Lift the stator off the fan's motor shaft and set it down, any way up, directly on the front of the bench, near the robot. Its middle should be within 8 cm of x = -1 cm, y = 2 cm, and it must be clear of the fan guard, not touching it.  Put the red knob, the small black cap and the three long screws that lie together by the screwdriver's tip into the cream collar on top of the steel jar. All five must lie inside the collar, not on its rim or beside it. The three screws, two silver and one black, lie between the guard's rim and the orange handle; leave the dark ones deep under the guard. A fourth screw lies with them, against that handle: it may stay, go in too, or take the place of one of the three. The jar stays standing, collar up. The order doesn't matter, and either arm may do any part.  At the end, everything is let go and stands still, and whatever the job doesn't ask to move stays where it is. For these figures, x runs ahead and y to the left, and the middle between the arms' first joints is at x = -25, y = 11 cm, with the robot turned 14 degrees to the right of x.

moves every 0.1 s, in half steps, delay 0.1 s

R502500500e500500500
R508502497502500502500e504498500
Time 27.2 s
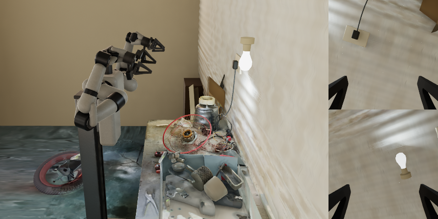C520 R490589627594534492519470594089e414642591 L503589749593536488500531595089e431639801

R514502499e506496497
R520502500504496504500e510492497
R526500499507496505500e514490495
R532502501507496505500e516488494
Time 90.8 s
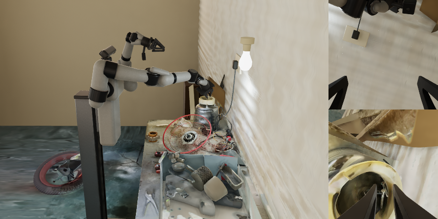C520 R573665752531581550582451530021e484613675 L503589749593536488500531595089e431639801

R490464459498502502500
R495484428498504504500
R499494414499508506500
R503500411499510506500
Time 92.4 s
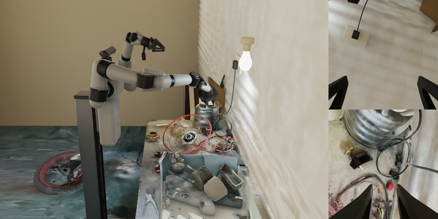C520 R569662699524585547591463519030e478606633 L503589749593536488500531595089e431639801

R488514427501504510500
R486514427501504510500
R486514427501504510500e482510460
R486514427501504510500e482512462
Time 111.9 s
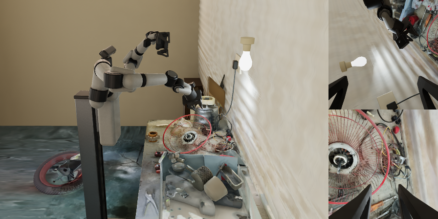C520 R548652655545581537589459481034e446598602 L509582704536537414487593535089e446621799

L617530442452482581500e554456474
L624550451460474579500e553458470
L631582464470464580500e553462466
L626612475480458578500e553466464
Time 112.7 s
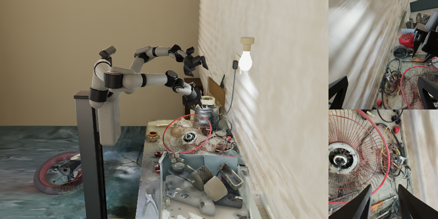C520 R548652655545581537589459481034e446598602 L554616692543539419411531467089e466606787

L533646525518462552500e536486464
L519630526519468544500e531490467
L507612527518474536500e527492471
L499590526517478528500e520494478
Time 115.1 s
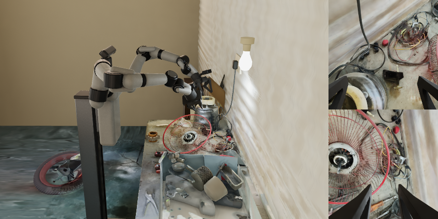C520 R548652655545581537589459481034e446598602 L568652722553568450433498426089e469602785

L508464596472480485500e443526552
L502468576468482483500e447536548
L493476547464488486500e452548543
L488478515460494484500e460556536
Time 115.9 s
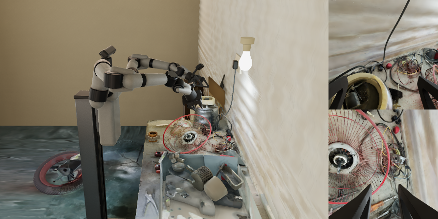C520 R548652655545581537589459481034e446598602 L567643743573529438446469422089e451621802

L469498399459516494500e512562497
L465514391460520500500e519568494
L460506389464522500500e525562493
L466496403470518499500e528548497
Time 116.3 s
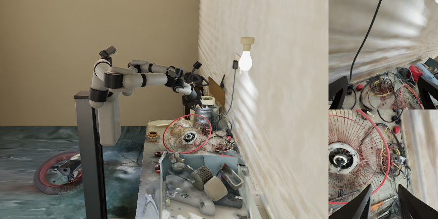C520 R548652655545581537589459481034e446598602 L563635725568505427436457437089e452630800

L477506434478512504500e526532503
L486496461485508508500e523524506
L487484473489506507500e519522508
L490484477489506507500e519522508
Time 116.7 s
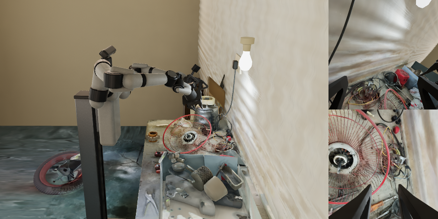C520 R548652655545581537589459481034e446598602 L560636716564497423431455444089e453634798

L490484477489506507500e519522508
L492486479489504509500e519522508
L494488483489504509500e519522508
L494488484491502509500e517522508
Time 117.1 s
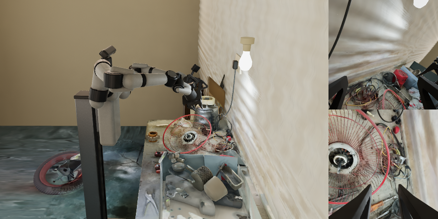C520 R548652655545581537589459481034e446598602 L559635715563496423430455445089e453634798

L494488483491502511500e519522508
L494490484491502511500e517522508
L497490486491502511500e517522508
L497490486491502511500e517522508
L497490486491502511500e517522508
L497490486491502511500e517522508
L497490486491502511500e517522508
L497490486491502511500e517522508
L497490486491502511500e517522508
L497490486491502511500e517522508
L497490486491502511500e517522508
L497490486491502511500e517522508
L497490486491502511500e517522508
L497490486491502511500e517522508
L497490486491502511500e517522508
L497490486491502511500e517522508
L497490486491502511500e517522508
L497490486491502511500e517522508
L497490486491502511500e517522508
L497490486491502511500e517522508
L500502504502500500500e498500500
L504506518506496499500e494498505
L508512539514492499500e487496509
L510516561520490498500e477496512
L514512579522486498500e473498515
L513514587524482500500e469502515
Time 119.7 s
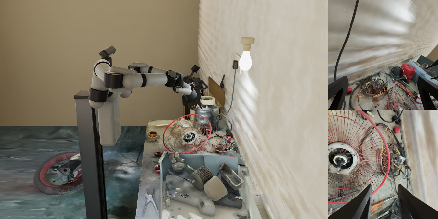C520 R548652655545581537589459481034e446598602 L560639722565504424431461439089e451633800

L511514589524482500500e469506515
L507514586524482500500e471514513
L506514578522484500500e475522511
L502514560518486500500e483528508
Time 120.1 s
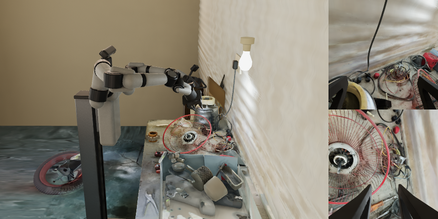C520 R548652655545581537589459481034e446598602 L561644738572517433438473426089e446635802

L502522542516490502500e492536505
L504520520514494501500e504546500
L503526494514498503500e518558496
L498550462511504509500e531570493
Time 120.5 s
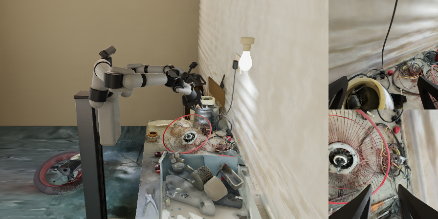C520 R548652655545581537589459481034e446598602 L562643743576521439441484421089e444637802

L498538446513506507500e543578489
L499500436512508497500e550588483
L496482424511512493500e556600476
L495482428511512493500e557614472
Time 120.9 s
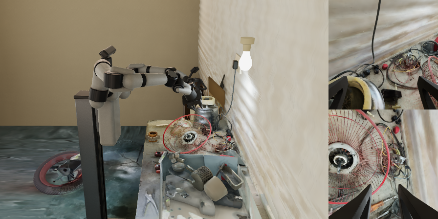C520 R548652655545581537589459481034e446598602 L561648732571528436436488424089e449636800

L496478438509508493500e555624470
L495484452507506493500e549634471
L497490472506504495500e541640474
L499494492e534646476
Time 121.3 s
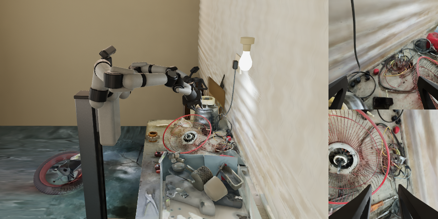C520 R548652655545581537589459481034e446598602 L560646720568529432431494428089e454633798

L502494502e530648479
L504494504e528648479
L502496504e528648479
L502494504e528648479
L503496506e528648479
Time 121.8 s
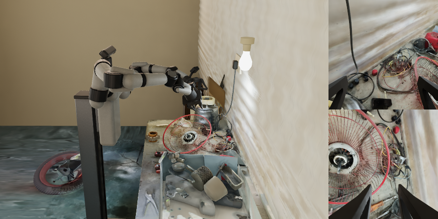C520 R548652655545581537589459481034e446598602 L559645719567529432430495429089e454633798

L502498504e528648479
L502498504e528648479
L502498504e528648479
Le528648479
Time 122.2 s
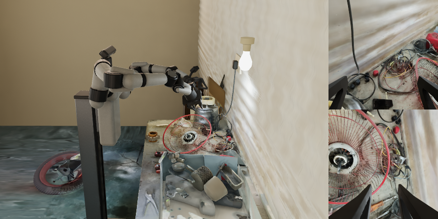C520 R548652655545581537589459481034e446598602 L560644719568529432430496428089e454633798

Le528648479
Le528648479
L484496504484494506500
L467494507471490511500
L457494509465490514500
L461494514465490514500
L465496512465492516500
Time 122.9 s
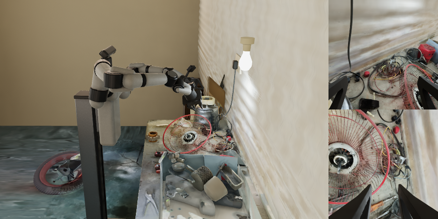C520 R548652655545581537589459481034e446598602 L553642720570521432435478427089e448635800

L469498511467492515500
L479500508475494515500
L486502505481498512500
L492504503489500507500
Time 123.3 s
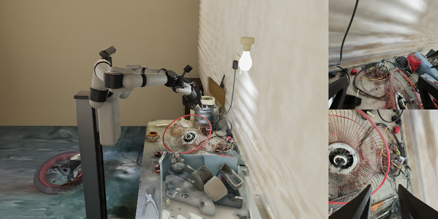C520 R548652655545581537589459481034e446598602 L548642721571516431442458430089e442638801

L496490500494500503500
L500480498494500501500
L500490498492502503500
L500486500492502503500
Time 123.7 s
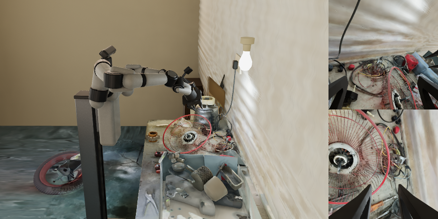C520 R548652655545581537589459481034e446598602 L547643722570516431444452432089e442638803

L500492500492502505500
L498492496491506507500
L500488496489506507500
L501484494487506509500
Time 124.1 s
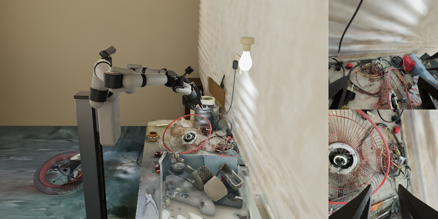C520 R548652655545581537589459481034e446598602 L548643723569516430447446435089e443637803

L499480492487508507500
L499474494487508507500
L502474496485506510500
L504474496481506512500
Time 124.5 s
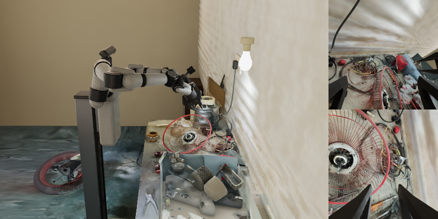C520 R548652655545581537589459481034e446598602 L548642722565516426449437442089e445639803

L506468499481504512500
L510470499483504512500
L512470495483504512500e532552477
L515480490493506511500e534522482
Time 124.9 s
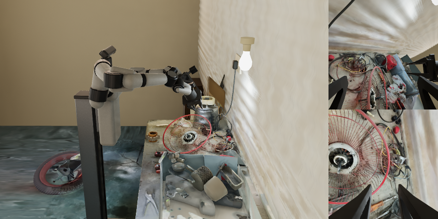C520 R548652655545581537589459481034e446598602 L549639722561515422454426451089e448644801

L518486484499506506500
L522496482510506501500
L522504482514506499500
L522506482517506494500
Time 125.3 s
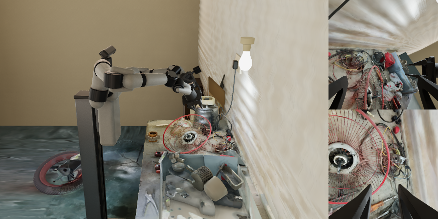C520 R548652655545581537589459481034e446598602 L553640719557520420457425451089e455643799

L522506478519508494500
L525510471523510494500
L529510469525510491500e544476475
L529510467527508489500e543478473
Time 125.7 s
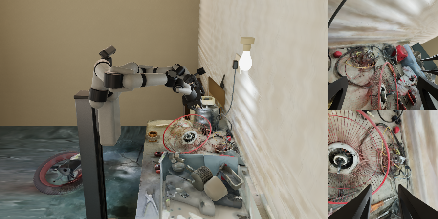C520 R548652655545581537589459481034e446598602 L557644716554531422453434442089e461638796

L529512469529510489500
L529516467529510489488
L529522467529510491488
L527524465531510491481
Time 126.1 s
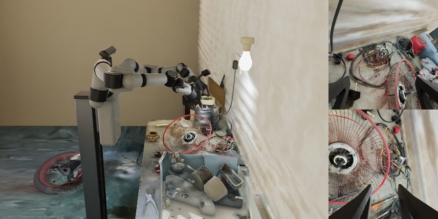C520 R548652655545581537589459481034e446598602 L564650711552546428444454431080e470636790

L529522465531510491487e540480460
L515508472516506494494e524480477
L511504475514506497488
L514512478518506496488
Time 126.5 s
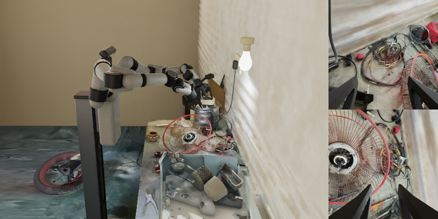C520 R548652655545581537589459481034e446598602 L569655706552556436440471426061e477634783

L513516474518508496493
L504510477508508497500
L504506483506506497487
L505510485508504499487
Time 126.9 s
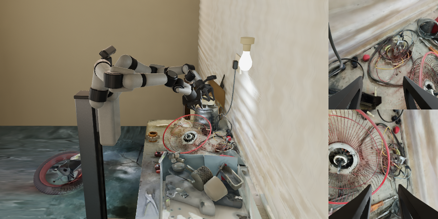C520 R548652655545581537589459481034e446598602 L572657704552561440437480425051e480633779

L504510481510504499494
L504508483510506499500
L505510485508506499500
L505510485508504499500
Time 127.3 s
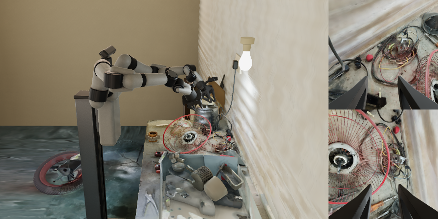C520 R548652655545581537589459481034e446598602 L574659703552564444436487425038e483632776

L501510486506504499500
L499504488
L497502494
L495504494
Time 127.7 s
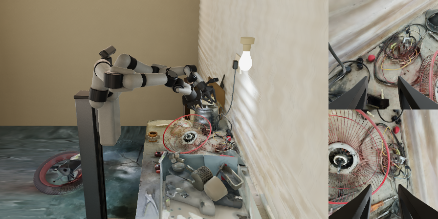C520 R548652655545581537589459481034e446598602 L575660702553566446435491425038e484631775

L495504492
L495504492
L497502494
hold
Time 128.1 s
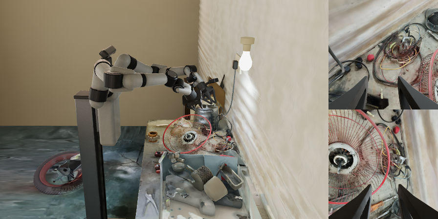C520 R548652655545581537589459481034e446598602 L574660701552566446434490425038e484631775

hold
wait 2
L519522494494490501500
L541542486486480499500
L531540489488484501500
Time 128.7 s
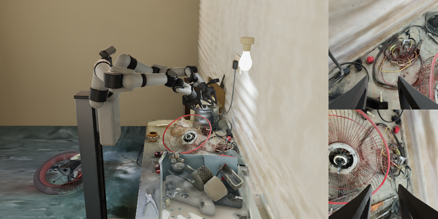C520 R548652655545581537589459481034e446598602 L576660700553565446435490425038e484632774

L529544491488484501500
L547538491485478495500
L549554485484476498500
L543566484486478501500
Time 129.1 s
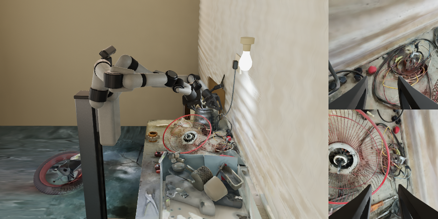C520 R548652655545581537589459481034e446598602 L585670697562558447447481418038e487641767

L543560486486478499500
L539556488488482499500
L529560489490486499500
L523558492492488501500
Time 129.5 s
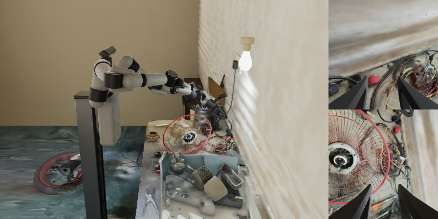C520 R548652655545581537589459481034e446598602 L593683694569554451457475413038e488649759

L515542492492492501500
L510530495496496500500
L508526499
L506528499
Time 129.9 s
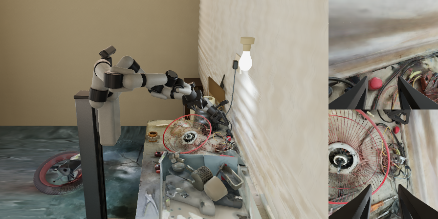C520 R548652655545581537589459481034e446598602 L596691692570553452461473412038e489653755

L504526500
L502522500
L502518500e495518492
L502518500e495518492
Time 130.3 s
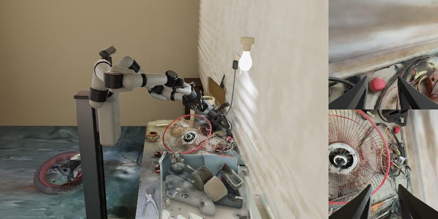C520 R548652655545581537589459481034e446598602 L597695692571552453461473412038e489654753

L500518498
L500516500
L500512502
L500508504
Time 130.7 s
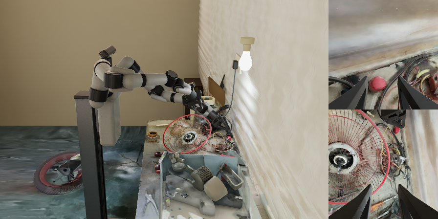C520 R548652655545581537589459481034e446598602 L597698691570553452461473412038e489656751

L500506504
L500504504
L500504504
L500504504
L500504504
L502502504
hold
